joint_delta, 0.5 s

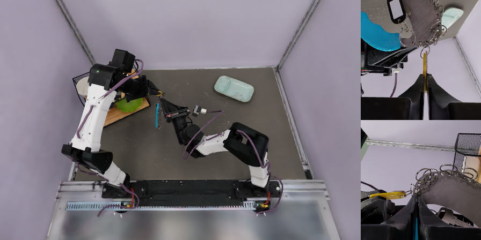R joints 63 112 55 83 42 77, 311 106 278, 91 29 30, 25 19 -95, 2. L joints -18 91 116 -87 15 -113, 309 131 338, 34 -38 -86, 94 9 33, 4. Camera -165 16 960, 49 3 -87, 0 -100 -3

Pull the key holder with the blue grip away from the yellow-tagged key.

R502500504495510492498 L509492491511514509496
